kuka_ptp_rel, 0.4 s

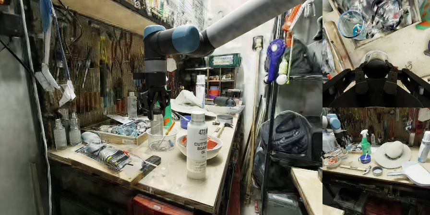R joints -196 -71 91 -111 -90 4, 624 -38 118, 1 -1 -100, -35 -94 0, 45. Camera 327 495 257, 45 -87 -18, -89 -46 -2

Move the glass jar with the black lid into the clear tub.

PTP_REL {A1 0.01, A2 0.79, A3 1.30, A4 -2.08, A5 0.00, A6 0.01}
GRIP(5.3)
